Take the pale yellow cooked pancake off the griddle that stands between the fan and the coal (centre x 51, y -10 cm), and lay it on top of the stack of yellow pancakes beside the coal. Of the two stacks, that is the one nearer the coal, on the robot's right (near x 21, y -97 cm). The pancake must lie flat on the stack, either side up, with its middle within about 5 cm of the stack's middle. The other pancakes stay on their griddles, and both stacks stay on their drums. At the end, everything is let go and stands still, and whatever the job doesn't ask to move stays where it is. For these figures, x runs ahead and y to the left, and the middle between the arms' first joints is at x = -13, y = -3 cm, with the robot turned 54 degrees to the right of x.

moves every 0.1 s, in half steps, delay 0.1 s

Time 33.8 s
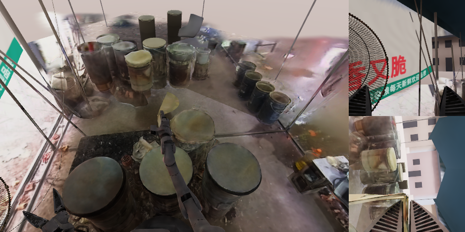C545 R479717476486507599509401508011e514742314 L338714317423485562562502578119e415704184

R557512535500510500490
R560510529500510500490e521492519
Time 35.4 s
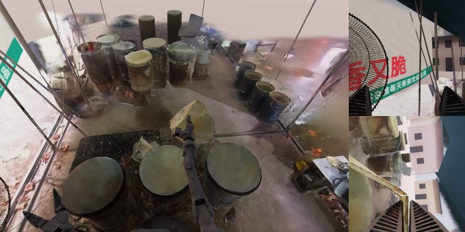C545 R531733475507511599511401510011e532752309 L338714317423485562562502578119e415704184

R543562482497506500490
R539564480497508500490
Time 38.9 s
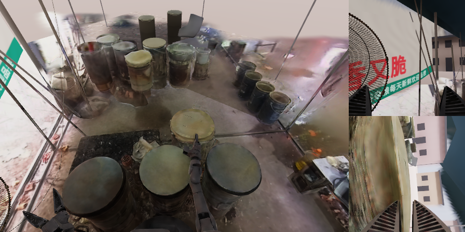C545 R548778467513513598512401512020e535759296 L338714317423485562562502578119e415704184

hold
R499500490
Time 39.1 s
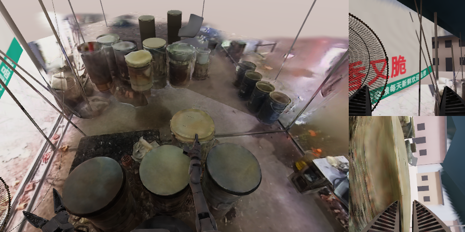C545 R548778467513513598512401512020e535759296 L338714317423485562562502578119e415704184

R498500480
R497506465499502499505
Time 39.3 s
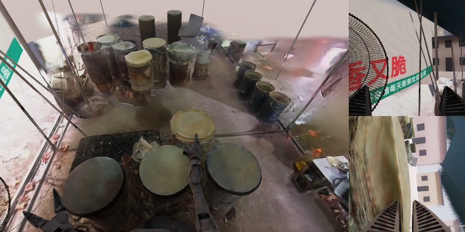C545 R547778465512513598512401511020e535759294 L338714317423485562562502578119e415704184

R499510449500502497505
R492508436499500499507
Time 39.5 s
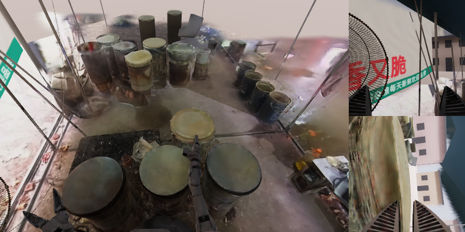C545 R547778460513513598512401511024e535761290 L338714317423485562562502578119e415704184

R493504430499500499506
R495492436499500499514
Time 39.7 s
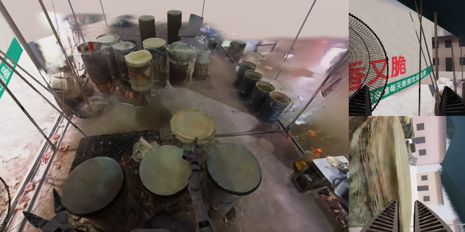C545 R546778454513513598512401511028e536763284 L338714317423485562562502578119e415704184

R495488447499500499512
R496482457500500497506
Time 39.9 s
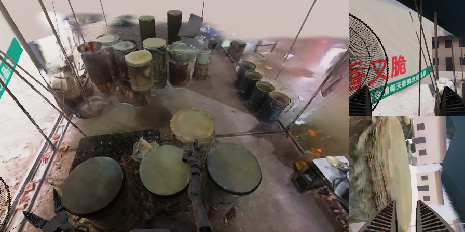C545 R546776448513513598512401511038e536764278 L338714317423485562562502578119e415704184

R499492476
R498476472499502499509
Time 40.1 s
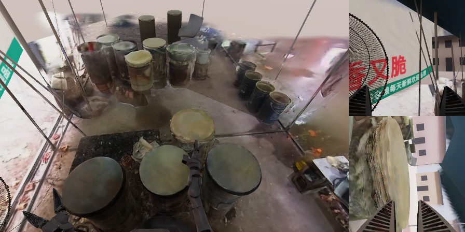C545 R545775446513513598512401511038e537764275 L338714317423485562562502578119e415704184

R496456460499502499509
R498468472500500500506
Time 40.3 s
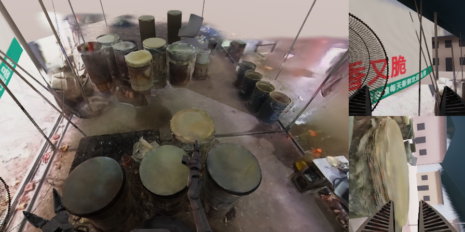C545 R545771442513513598512401512045e537765272 L338714317423485562562502578119e415704184

R502492490
hold
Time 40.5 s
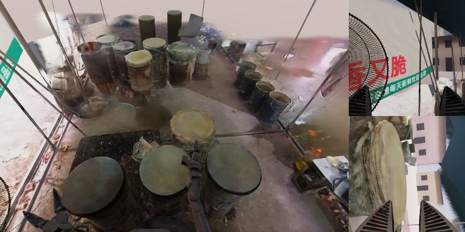C545 R545770441513513598512401511046e537765271 L338714317423485562562502578119e415704184

hold
hold
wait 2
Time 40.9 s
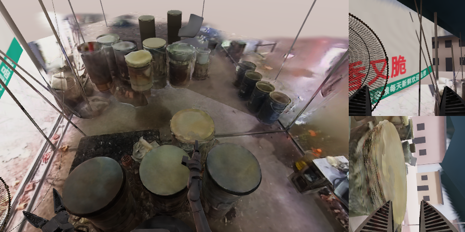C545 R545770441513513598512401512046e537765271 L338714317423485562562502578119e415704184

hold
hold
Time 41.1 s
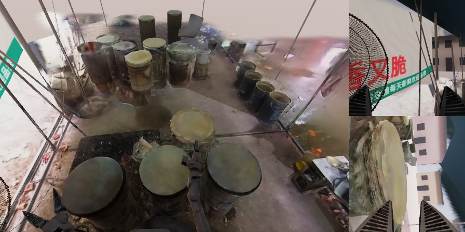C545 R545770441513513598512401512046e537765271 L338714317423485562562502578119e415704184

hold
hold
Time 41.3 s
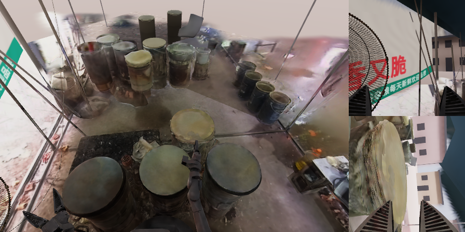C545 R545770441513513598512401512046e537765271 L338714317423485562562502578119e415704184

hold
hold
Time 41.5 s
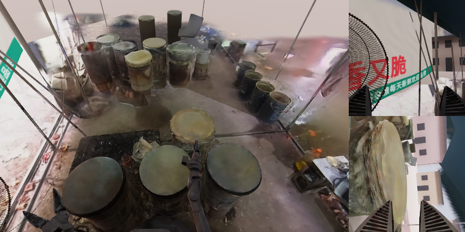C545 R545770441513513598512401512046e537765271 L338714317423485562562502578119e415704184

hold
hold
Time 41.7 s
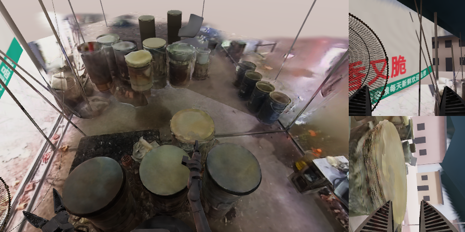C545 R545770441513513598512401512046e537765271 L338714317423485562562502578119e415704184

done
